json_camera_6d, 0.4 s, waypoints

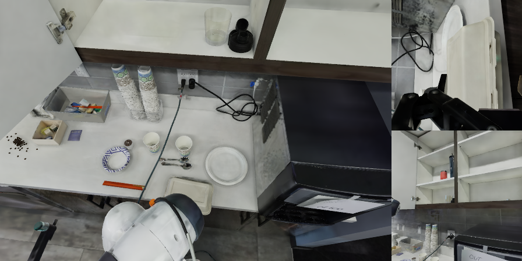R -65 383 930, 61 -42 67, -8 81 58, 88. Camera 1080, 0 -55 -84
{"arm": {"position": [-0.065, 0.383, 0.930], "rotation": [0.788, 0.405, -0.464, -0.077, 0.811, 0.579], "gripper": 0.088}}

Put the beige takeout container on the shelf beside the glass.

{"arm": {"position": [-0.078, 0.389, 0.940], "rotation": [0.854, 0.366, -0.369, -0.068, 0.783, 0.618], "gripper": 0.088}}
